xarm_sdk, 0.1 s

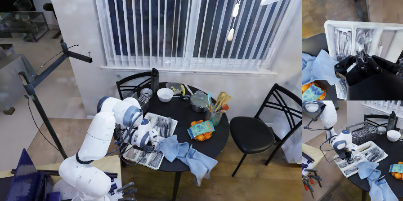R 391 -337 59, -1 -5 -100, 49 87 -5, 16. Camera -482 -216 1399, 72 -12 -68, -17 -99 0
arm.set_servo_cartesian([391.1, -336.9, 59.0, -177.0, 1.1, 150.5])
arm.set_gripper_position(160)

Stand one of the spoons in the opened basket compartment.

arm.set_servo_cartesian([382.3, -325.0, 111.9, -177.0, -0.1, 150.7])
arm.set_gripper_position(0)
